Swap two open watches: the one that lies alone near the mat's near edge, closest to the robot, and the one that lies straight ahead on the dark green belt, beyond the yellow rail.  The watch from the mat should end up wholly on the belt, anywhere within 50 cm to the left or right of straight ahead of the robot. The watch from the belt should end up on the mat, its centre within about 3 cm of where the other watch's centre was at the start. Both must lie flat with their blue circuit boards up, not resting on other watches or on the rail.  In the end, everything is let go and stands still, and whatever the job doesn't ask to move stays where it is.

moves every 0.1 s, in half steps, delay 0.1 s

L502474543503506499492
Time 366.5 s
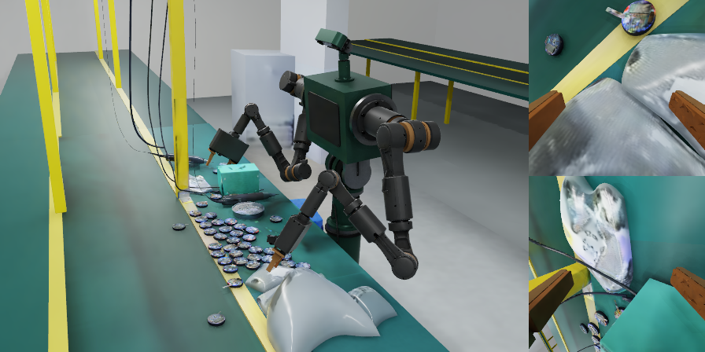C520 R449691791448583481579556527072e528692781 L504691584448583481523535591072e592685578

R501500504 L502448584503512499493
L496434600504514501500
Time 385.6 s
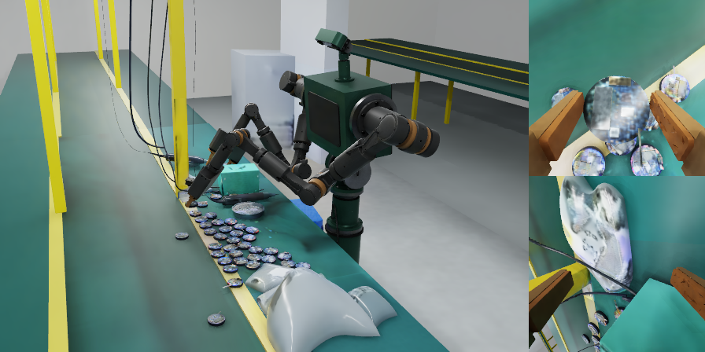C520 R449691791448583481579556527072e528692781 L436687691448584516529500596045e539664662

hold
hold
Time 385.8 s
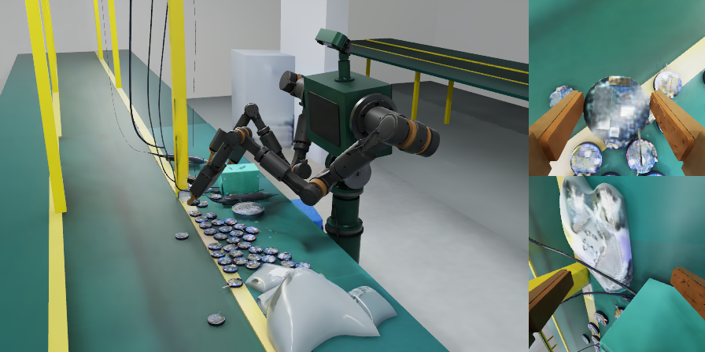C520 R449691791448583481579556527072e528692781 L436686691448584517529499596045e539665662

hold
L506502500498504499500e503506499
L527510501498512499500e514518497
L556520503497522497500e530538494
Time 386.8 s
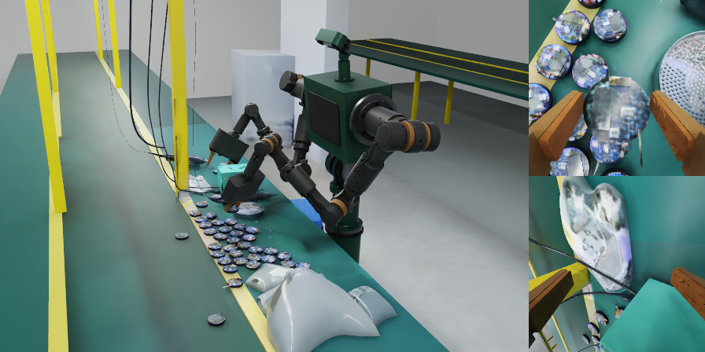C520 R449691791448583481579556527072e528692781 L474695696464586536571500570045e558683659

L657514518506552500500e584542496
L635506515508546503500e575532497
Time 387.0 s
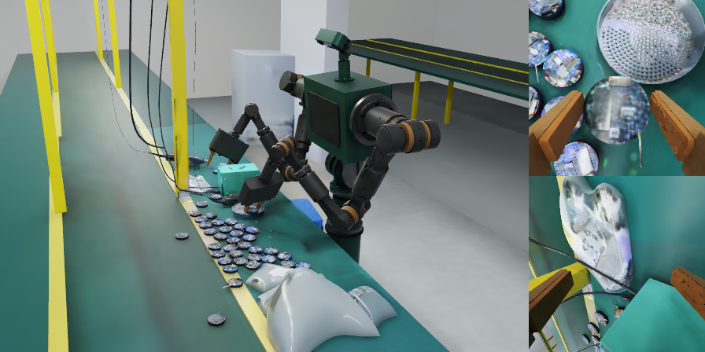C520 R449691791448583481579556527072e528692781 L488696697471586542582500558045e565687659

L603504509506534502500e558522498
L562502505504520501500e534512500
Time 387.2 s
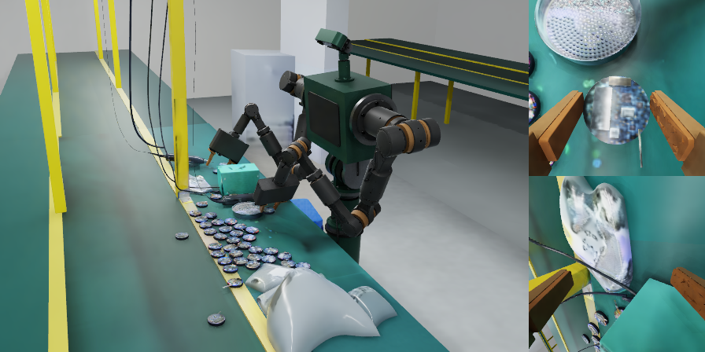C520 R449691791448583481579556527072e528692781 L505697699479584549592500540045e574691659

L525500502502508501500e515504499
L504500499
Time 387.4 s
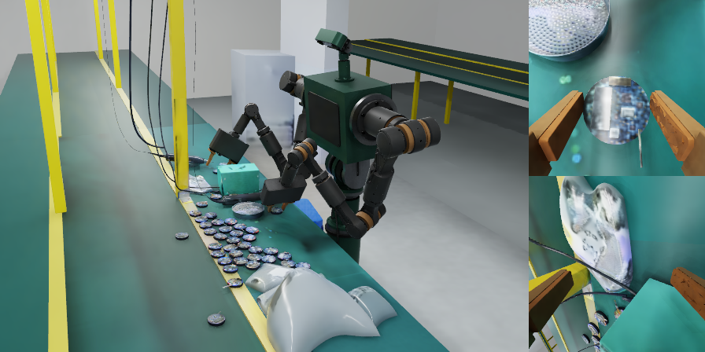C520 R449691791448583481579556527072e528692781 L510697699481584551594500535045e578692658

hold
hold
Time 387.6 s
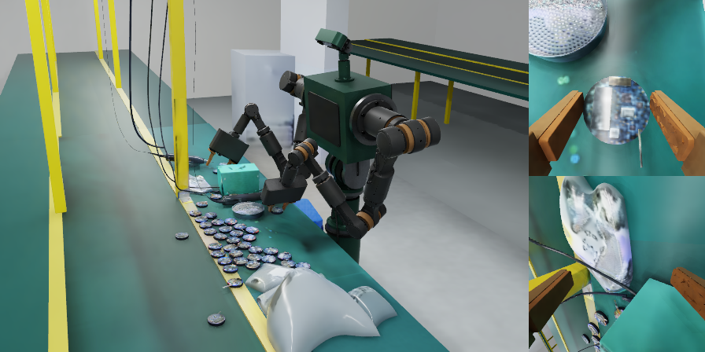C520 R449691791448583481579556527072e528692781 L510697699481584552594500534045e578692658

hold
L499508502
L499514504
L501516504
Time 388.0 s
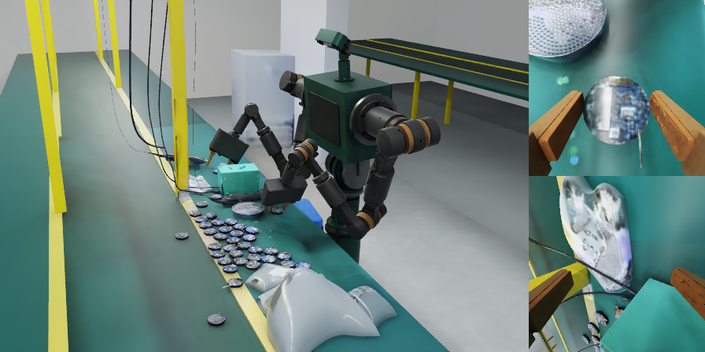C520 R449691791448583481579556527072e528692781 L510698700481583552594500534045e578692658

L499514504e514498514
L499514504e515496518
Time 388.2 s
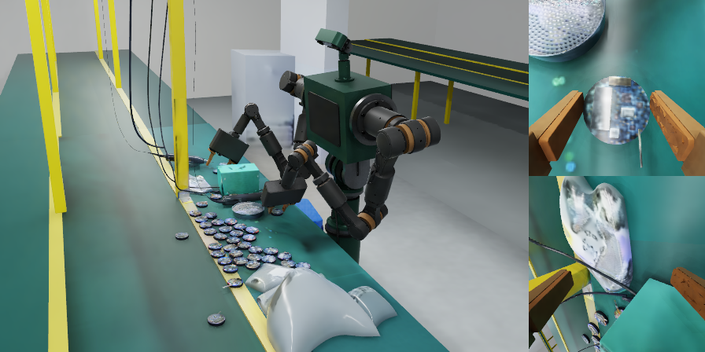C520 R449691791448583481579556527072e528692781 L510700700482584552594500534045e579693658

L500510506
L501510504
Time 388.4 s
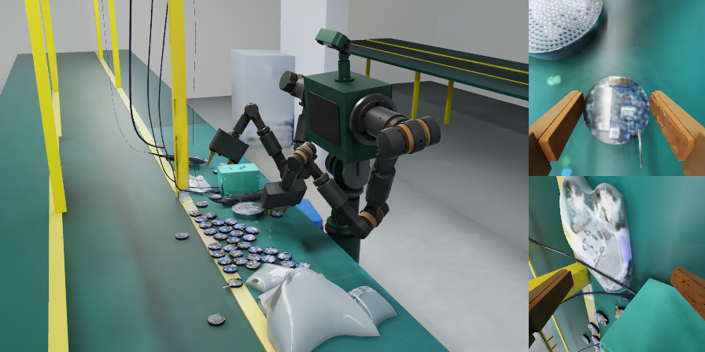C520 R449691791448583481579556527072e528692781 L510701700482584552594500534045e581692660

L499508502
L499506502
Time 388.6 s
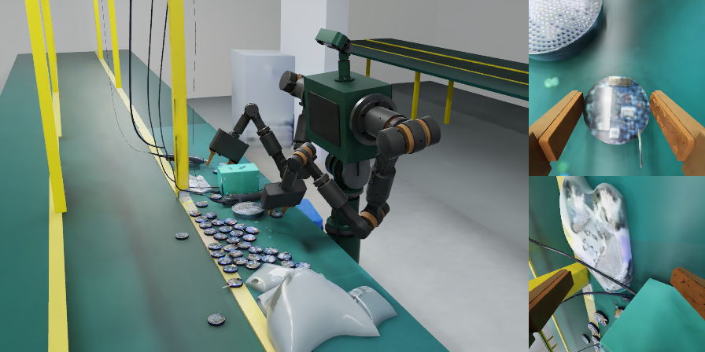C520 R449691791448583481579556527072e528692781 L510702701482583552594500534045e581692660

L499506502e510496519
L499508502e512494521
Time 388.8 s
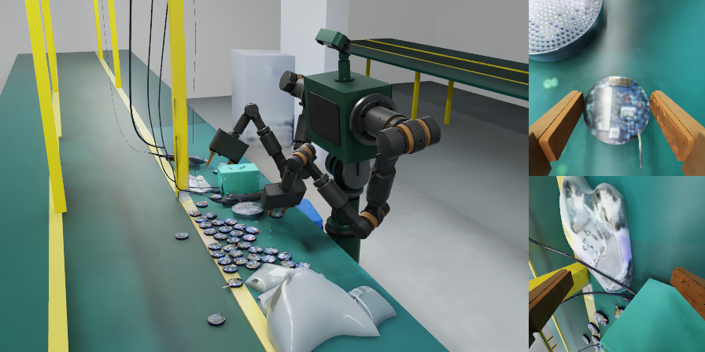C520 R449691791448583481579556527072e528692781 L510702701482584552594500534045e582692660

L501506504
L501506503
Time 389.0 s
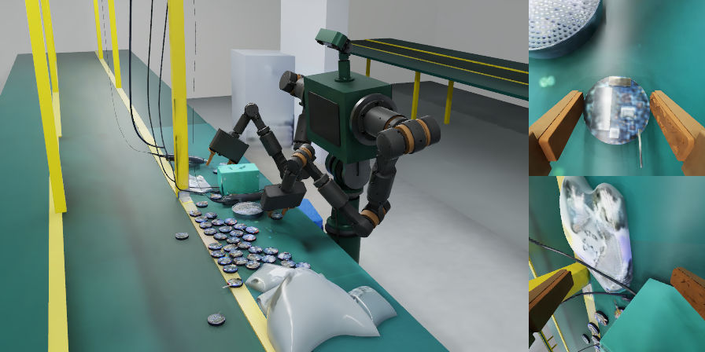C520 R449691791448583481579556527072e528692781 L510703701482584552594500534045e583692662

L500506500
L500506500
